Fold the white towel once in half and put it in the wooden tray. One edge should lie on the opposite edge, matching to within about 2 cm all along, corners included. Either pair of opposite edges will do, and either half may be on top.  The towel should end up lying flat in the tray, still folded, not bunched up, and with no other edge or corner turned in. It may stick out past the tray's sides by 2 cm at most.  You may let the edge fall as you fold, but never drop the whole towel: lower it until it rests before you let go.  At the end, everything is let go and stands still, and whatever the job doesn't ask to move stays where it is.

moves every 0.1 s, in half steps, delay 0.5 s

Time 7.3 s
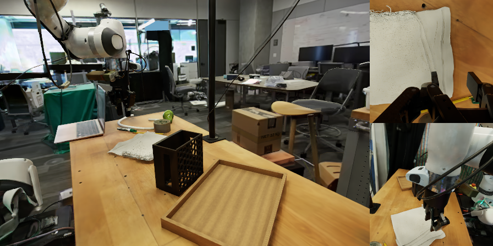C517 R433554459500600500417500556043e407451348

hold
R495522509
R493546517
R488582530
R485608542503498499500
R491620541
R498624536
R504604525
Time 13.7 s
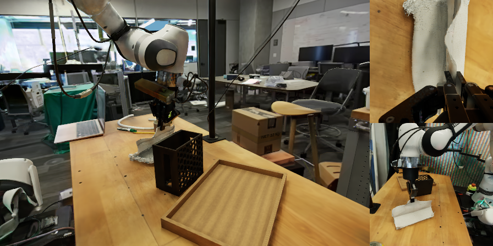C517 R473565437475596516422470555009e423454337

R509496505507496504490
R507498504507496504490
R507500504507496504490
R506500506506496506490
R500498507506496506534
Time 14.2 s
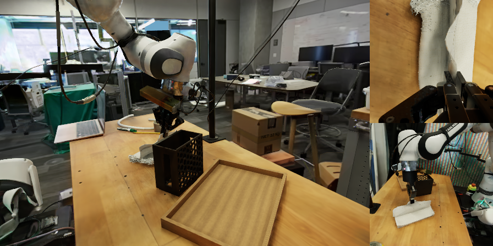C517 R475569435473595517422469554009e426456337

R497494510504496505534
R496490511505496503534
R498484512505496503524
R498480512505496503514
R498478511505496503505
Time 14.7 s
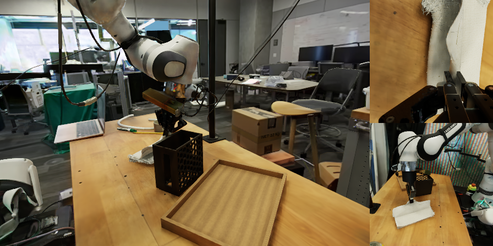C517 R477571434473595517422468554009e428457337

R497480510505498503500
R495484509
R494488503
R495492497
R496496495
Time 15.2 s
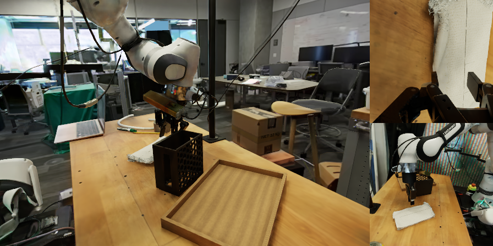C517 R477572434473595517422468553043e428457337

R497498494
R498498496
hold
hold
hold
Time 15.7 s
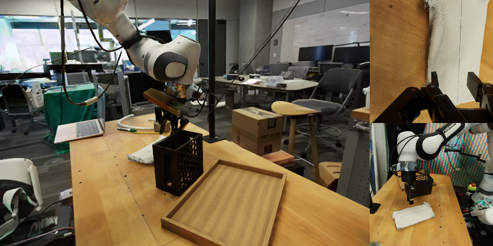C517 R477570436472594519422466552043e428457337

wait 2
R498482508494512499500
R495466518488526500500
R492446534479548500500
R488436546474562497500
R487444555469576494500
R490458554466582492500
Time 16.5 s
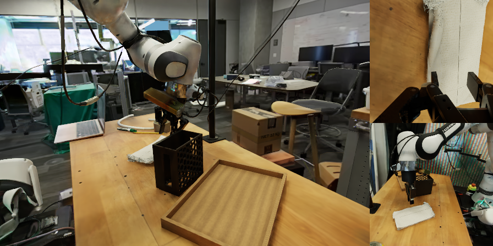C517 R476570435471594519422466552043e428457337

R494476554464586491500
R499488555465588489500
R503496555468590488500
R503502559470592488500
R505508563473592487500
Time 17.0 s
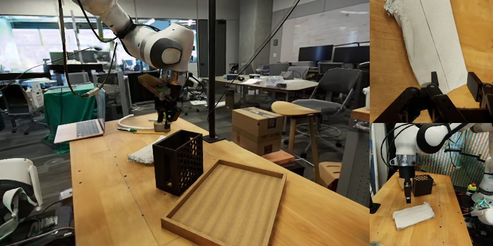C517 R473559444476596517448472581043e424456341

R506512566474592485500
R507512564477588484500
R509512565478586483500
R511512557482574483500
R512512551486562485500
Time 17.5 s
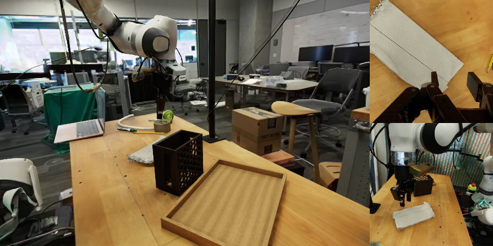C517 R469555453486598510493489599043e419457348

R515514534489540487500
R520514521493524489500
R521514512494512490500
R519512506496508491500
R516512504495506493500
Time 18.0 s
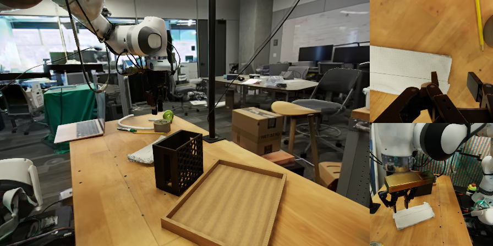C517 R467554464495600503546500589043e415462357

R513512505495504493500
R509512505497502494500
R506510506
R502506504
hold
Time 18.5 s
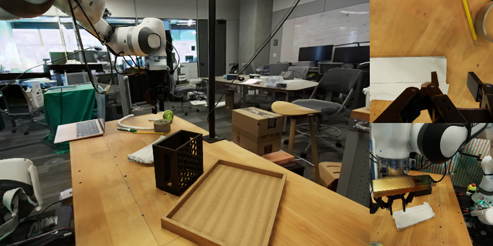C517 R468554466497600502554500584043e415465360

R503498499
R503496499
hold
hold
hold
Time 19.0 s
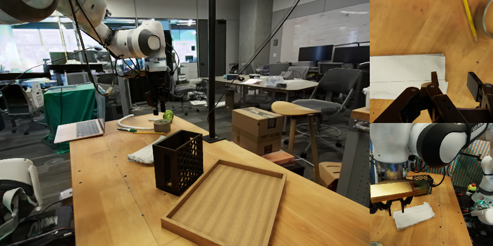C517 R469556467500600500555500583043e415466362

hold
R505522496
R508546493500496500500
R517580491500494500500
R523606488500492500500
R520616489502492501500
R517616491502492501500
R509594496503494499500
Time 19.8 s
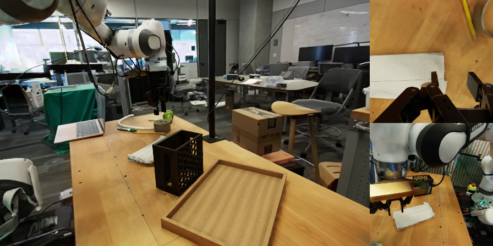C517 R469556467500600500555500583043e415467362

R505574499
R503552499
R501538498
R501524498
R501514498
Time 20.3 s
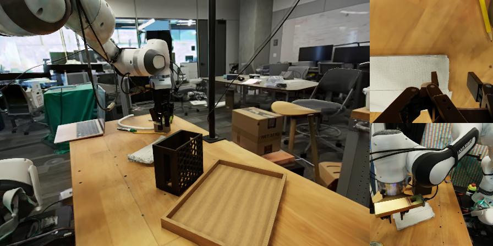C517 R472576465500600499554501584043e418472365

R501508498503496499460
R502506497502496501460
R502506497502496501460
R500506496500498500469
R500506496500498500480
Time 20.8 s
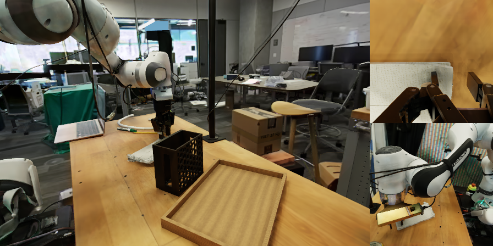C517 R472583465500600499553501585043e419475366

R498506492499500502490
R497506494499500502490
R497504494499500502490
R497504494
R497504494
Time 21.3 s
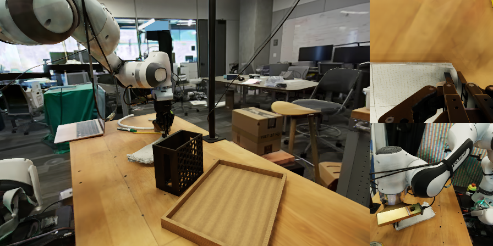C517 R473583466500600500552500585010e419475366

R497504494
R497504494
R496504495
R496504495
R496504495
R496504495
R498504496
R498504496
R498504496
R498504496
R496504495
R498504496
R498504496
R498504496
R498504496
R495478493
R493454489
R488418484
R485382482
R477352475
R472334472
R465324464
R459318458
R453314453
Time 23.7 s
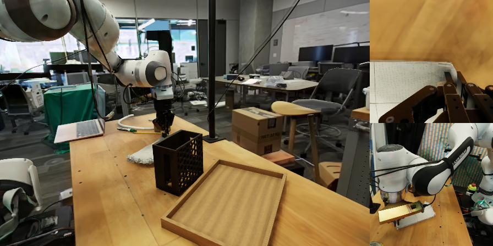C517 R473579464501600500552500585009e418472364

R451308449
R454306444
R457304438
R470308432
R480312426
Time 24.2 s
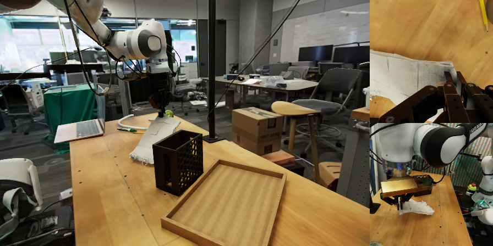C517 R471554459502600499552500586009e413461357

R496318419
R508322417
R523340403504500505491
R533354390504500505491
R541388372504500505491
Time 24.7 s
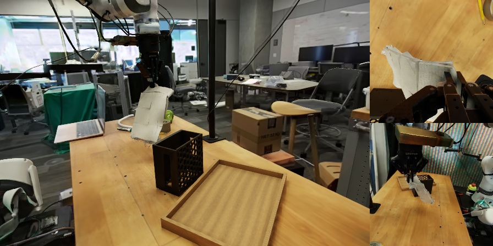C517 R467519446502600498552500585009e405448344

R545416357504500505491
R546446347504500505490
R543466340504500505490
R541478337504500505490
R538480337504500505490
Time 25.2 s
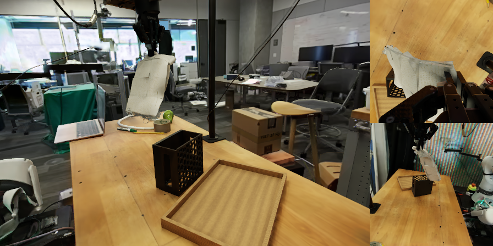C517 R473495428502600498552500585009e401442333

R539480340505500503490
R541480344508498502490
R543486349509498501490
R548492352507498500490
R546516367508500498490
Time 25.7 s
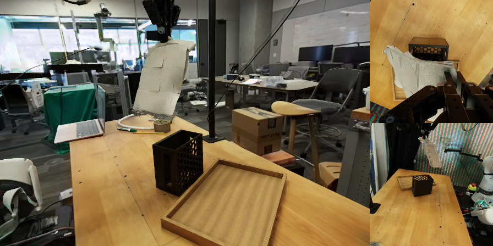C517 R486489398501600497553502585009e397438322

R546538379506500497490
R540562403506498497490
R533576422505498496490
R528578440505498496490
R523576451503498495490
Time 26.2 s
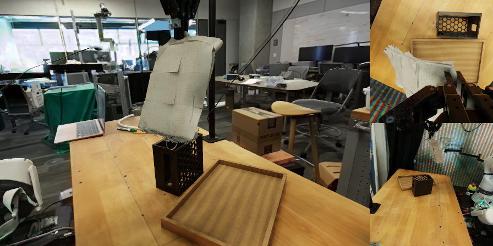C517 R497491365498600497553503585009e393436312

R519558463503500495490
R520540470504500493490
R516512484504500493490
R515492495504498493490
R513476505501498494490
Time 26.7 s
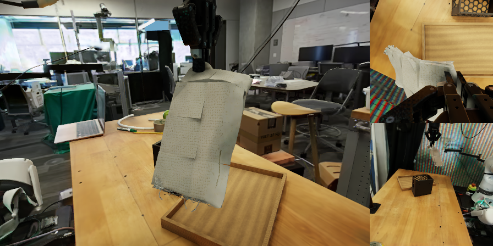C517 R504509344497600498553503585009e392436309

R511470509501500494490
R513468510501500494490
R513468510501500494490
R511472509501500494490
R509478508
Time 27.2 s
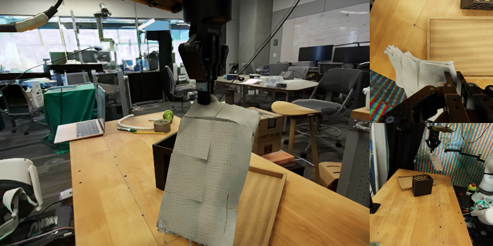C517 R505518339497600499553503585009e392436308

R506488506
R504496505
R502502504
R502504501
R503504499
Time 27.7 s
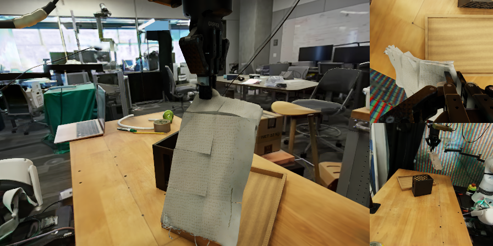C517 R506515340499600500553500585009e391436307

R501504498
R501504498
R501504498
hold
hold
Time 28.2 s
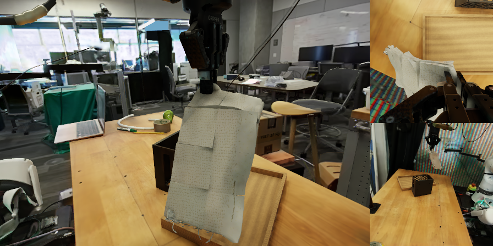C517 R506514341501600500553499585009e391436307

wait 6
R500524512
R501548522
R510566543
R521576560
R521562556
R527556562
R531550566505502499490
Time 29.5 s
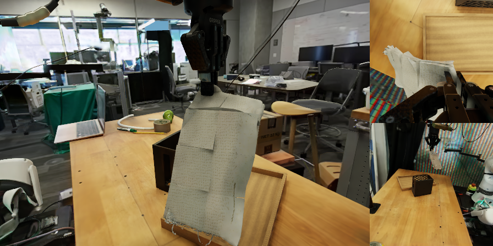C517 R507515341500600499553501585009e392436308

R534542566508502498490
R539546573507502500490
R543550578507502500490
R542546572507502500490
R543552573507502500490
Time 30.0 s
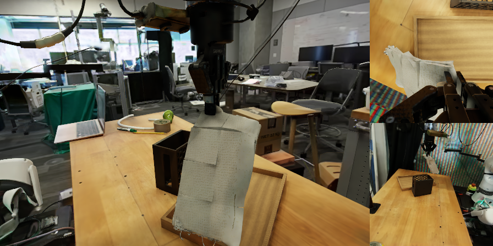C517 R510527350499600497553503585009e399437313

R543556573507502500490
R540552567507502500490
R541558570507502500490
R541562570508504498490
R538560563508504498490
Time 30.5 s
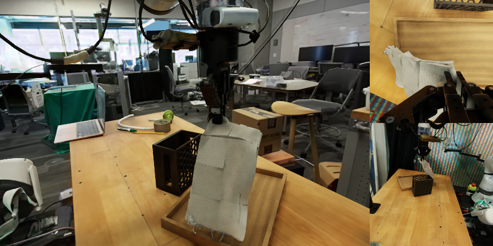C517 R514534361499600497552503585009e406440319

R537566560507504500490
R535570559507502500490
R534566554507502500490
R534572554507502500490
R534576554507504500490
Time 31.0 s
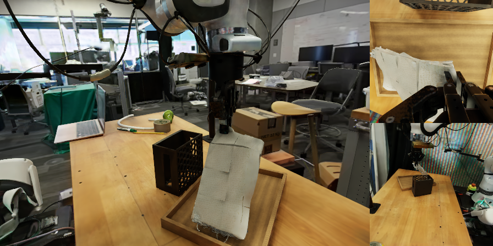C517 R521546373500600497552503585009e416446327

R530570547507504500490
R530570545507504500490
R527566541508504498490
R525560537508502498490
R521550533508502498490
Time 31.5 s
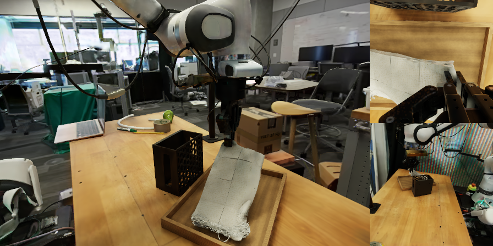C517 R525558380499600497552503585009e423452333

R517542526507504500490
R515532522508504498490
R512526519508504498490
R512522516508504498491
R510520515507504500491
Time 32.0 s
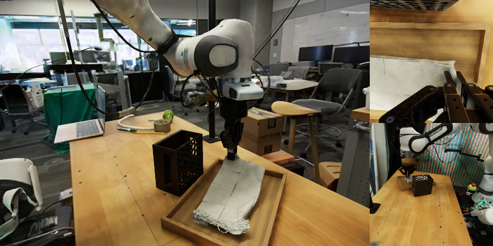C517 R528571386499600497552503585009e429459338

R510518515507502500491
R510520515507502500491
R508518514508502498491
R506514513508504498522
R506508510508504498522
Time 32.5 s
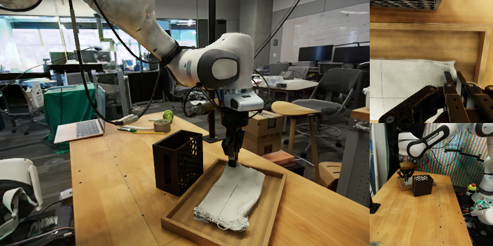C517 R529577388499600497552503585009e432462340

R506506510507504500522
R504504509507502500513
R504502509507502500500
R503500506505502499500
hold
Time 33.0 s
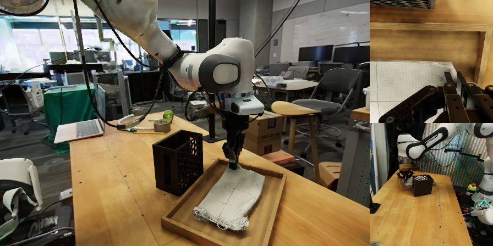C517 R530579389499600497552503585013e433464341

hold
hold
R499502495
R499502495
R499502495
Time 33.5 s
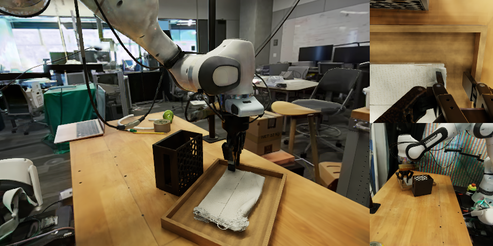C517 R530580390500600499554501584031e434464341

R499500495
R499500495
hold
hold
hold
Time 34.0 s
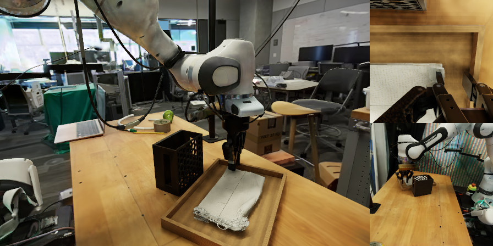C517 R531580391500600500554500584031e434464341

hold
hold
hold
hold
hold
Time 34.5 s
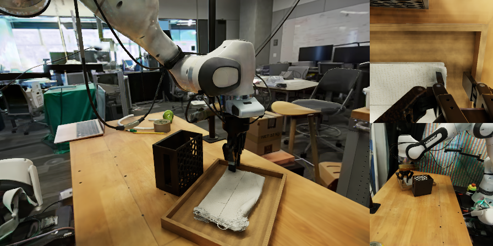C517 R531580390500600500553500585031e433464341

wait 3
R497466501
R497436501
R496400495500500500511
R488374489499500502511
R478364474498500503525
R473362463495500504516
R465370452495500504532
R459378442494498503522
R459394442494498503529
R462406441494498503524
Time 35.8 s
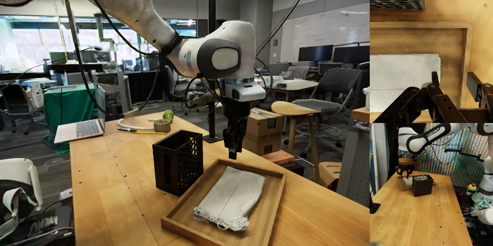C517 R531567390502600502554498584043e430459338

R471440454492498502514
R482470467492500502500
R489494475492500502500
R495506481490500501500
R498506483490500501500
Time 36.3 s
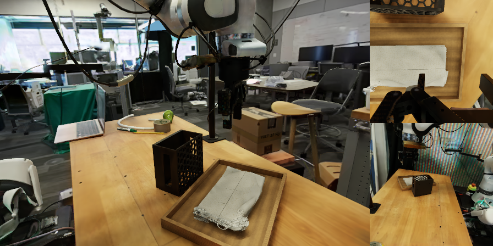C517 R526541384501600504554497584083e421450331

R500502484490500501500
R500500488493500500500
R501498494
hold
R503498502
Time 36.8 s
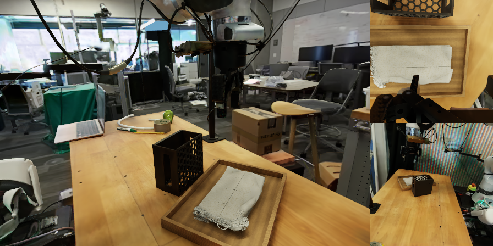C517 R524537381500600503553497585087e417447328

R502498504
R502498504
R502498504
R503500502
hold
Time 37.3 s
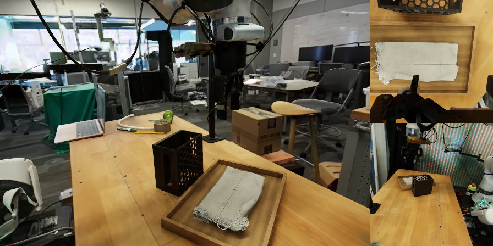C517 R524538379500600500553500585087e417447328

hold
hold
hold
hold
hold
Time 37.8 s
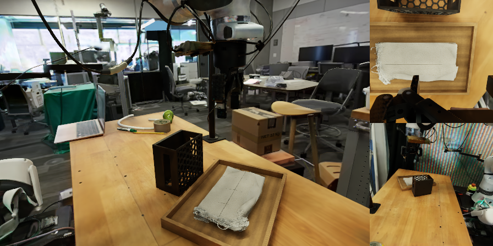C517 R524537379500600500553500585087e417447328

hold
hold
hold
hold
hold
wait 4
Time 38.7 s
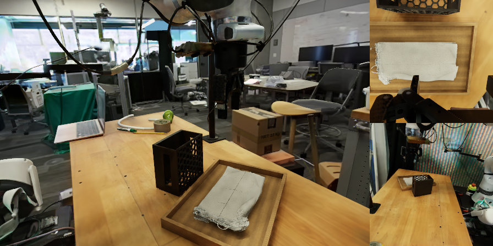C517 R524538379500600500553500585087e417447328

hold
hold
hold
hold
hold
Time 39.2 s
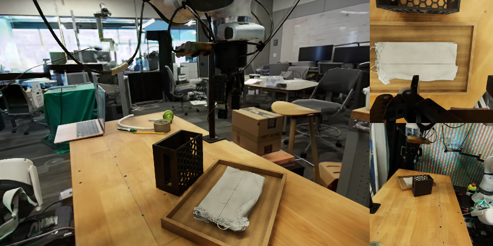C517 R524538379500600500553500585087e417447328

done
